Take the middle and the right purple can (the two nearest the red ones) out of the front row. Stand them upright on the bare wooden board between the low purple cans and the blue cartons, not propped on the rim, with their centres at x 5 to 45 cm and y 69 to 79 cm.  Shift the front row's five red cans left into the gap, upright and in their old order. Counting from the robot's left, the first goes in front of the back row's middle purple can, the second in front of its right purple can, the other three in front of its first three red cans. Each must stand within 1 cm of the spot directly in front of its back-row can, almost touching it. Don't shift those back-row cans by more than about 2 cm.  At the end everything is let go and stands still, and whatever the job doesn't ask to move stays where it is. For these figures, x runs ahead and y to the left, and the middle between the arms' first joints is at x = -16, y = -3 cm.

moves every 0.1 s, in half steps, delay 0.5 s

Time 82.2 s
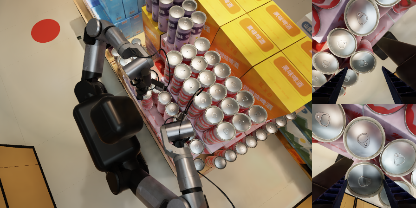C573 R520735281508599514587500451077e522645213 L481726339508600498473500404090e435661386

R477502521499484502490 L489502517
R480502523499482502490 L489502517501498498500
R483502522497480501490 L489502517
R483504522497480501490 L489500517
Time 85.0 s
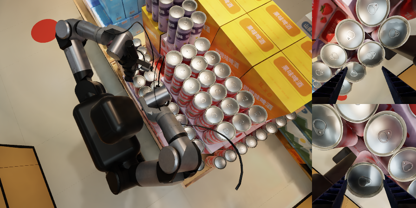C573 R496735313502599514599500487077e517640251 L466725364515599496473501404090e399664388

R493504519503500499490 L488502518
R494506513e506510509 L488502518499498497500
R496508509503500499490e510512507 L490502520
R496510502 L490502520
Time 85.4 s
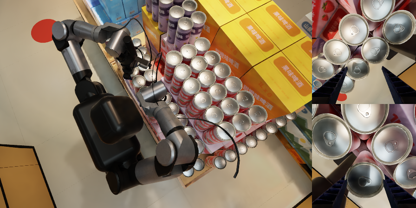C573 R494736318502599515599500487077e515641256 L465725367515599496473500404090e395664386

R497512498 L490500520
R498508496 L488500518
R498506496 L488498518498498499500
R498504496499500502515 L488496518
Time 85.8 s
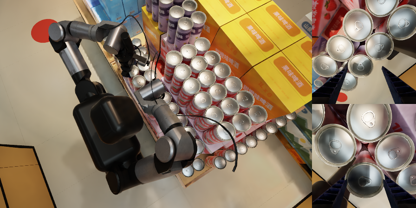C573 R493736322503598517599499486077e515642258 L462725371517598496473501404090e391665385

R499504497499500502515 L489494517
R500506496497500501510 L490492515
R500508493 L491490513498500499500
R499494494e495494497 L494488513
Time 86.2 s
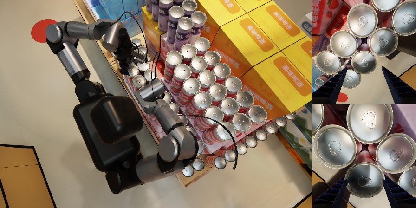C573 R492737322503598517599499487077e517644259 L460724374518598496473501404090e388665384

R499480497e493488493 L494486513
R502472501 L496482509
R503470499 L496480509499498497500
R500470500 L497480508
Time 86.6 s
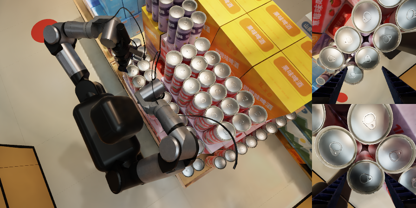C573 R492737322503598517599500487090e517644259 L458722377518598495473500404090e386665383

R502470501 L498480506
R502470501 L500480504
R502470501 L500480504
R500482500 L501488503
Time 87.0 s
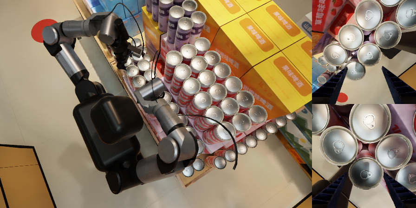C573 R492732321502599516599500487090e516643258 L457719379519598495473500404090e385665382

R501494498 L502494501
hold
hold
hold
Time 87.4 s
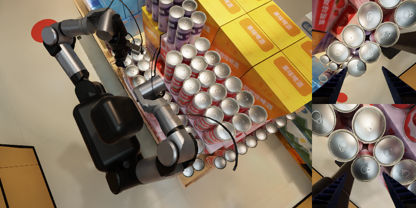C573 R492727322502599517599500487090e516641256 L456715381519598495474500403090e385665382

hold
hold
hold
hold
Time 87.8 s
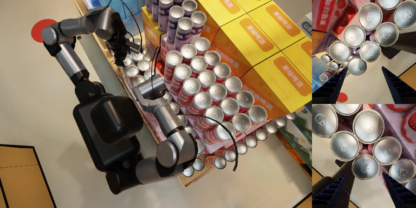C573 R492726322503599517599500487090e516641255 L457715381519598495474500403090e385665382

R507498497e504500493
R524492485e511500476
R547486468501500498500e520498454
R567484448502500497500e527500432
R579484432e531504415
R585488417499500497500e530510402
R583492404e525516395
R576498394498498499500e518524388
R566504390e509530387
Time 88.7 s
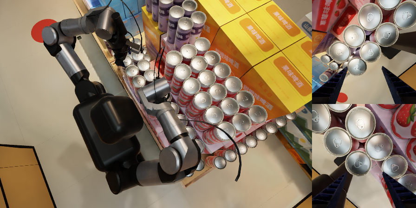C573 R501723316504598518599499488090e519641246 L457715381519598495474500403090e385665382

R552512391496500502500e500534393
R537516395e492536402
R525518406498498503500e487534413
R515518422e485532428
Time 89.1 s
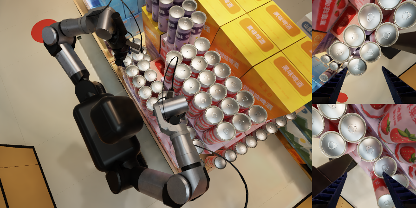C573 R518720297505598518599497489090e524644225 L457715381519598495474500403090e385665382

R508516443498500503500e486526448
R503510466e491514473
R501504487e496506488
hold
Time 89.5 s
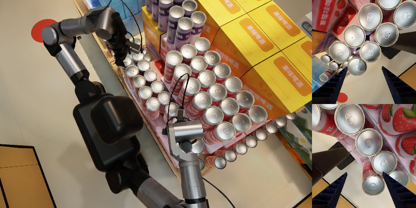C573 R526723275503599516599498490090e523651206 L457715381519598495474500403090e385665382

hold
hold
hold
R505504492497514501500
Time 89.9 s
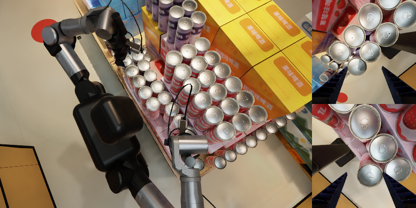C573 R527725267502599515599500490090e521654197 L457715381519598495474500403090e385665382

R509506482497526501500
R512506477496532502500
R512506477496534502500
R515506481497534501500
R513506480496532500500
R508514488497520501500
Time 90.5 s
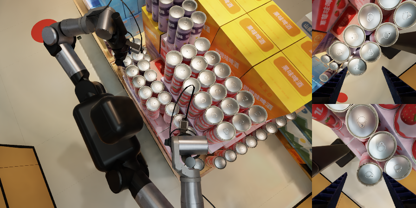C573 R528725266503599514598500481090e521655196 L457715381519598495474500403090e385665382

R505520496499508502500
R501516498e494492501
R500516500e494490501
R501516503
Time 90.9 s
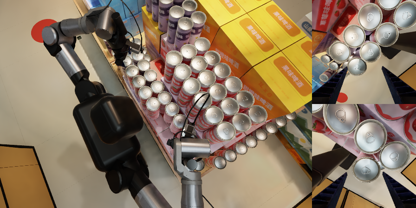C573 R531727261505599510590500457090e520656195 L457715381519598495474500403090e385665382

R501518503
R501516503
R499516502
R500514500
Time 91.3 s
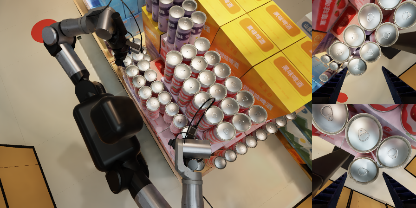C573 R531730261504599509589500454090e520656195 L457715381519598495474500403090e385665382

R500512500
R501508503
R501508503
R501510503
